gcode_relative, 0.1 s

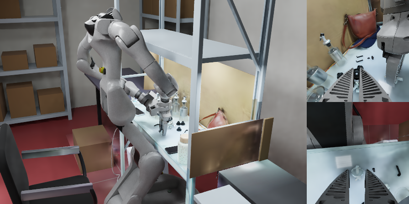R 328 63 26, 3 19 -98, 6 98 19, 46. L 402 134 95, 66 -52 -53, -74 -59 -34, 15. Camera -409 -1583 893, 35 87 -34, 93 -38 0

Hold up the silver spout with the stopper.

T1 G91 G1 X0.6 Y0.3 Z-0.1 A0.2 B-0.1 C-0.1 S2.4
T2 G91 G1 X0.0 Y0.0 Z0.0 A0.0 B0.0 C0.0 S0.0
